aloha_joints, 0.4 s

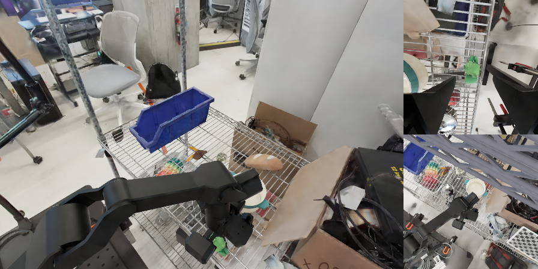R joints -16 143 121 -66 4 65, 469 -146 65, 2 -8 -100, -99 -16 -1, 71. Camera 265 -277 649, 52 52 -68, 72 -69 3
[-0.278, 2.500, 2.116, -1.146, 0.070, 1.135, 0.83]

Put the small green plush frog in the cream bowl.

[-0.281, 2.562, 2.076, -1.040, 0.070, 1.123, 0.72]
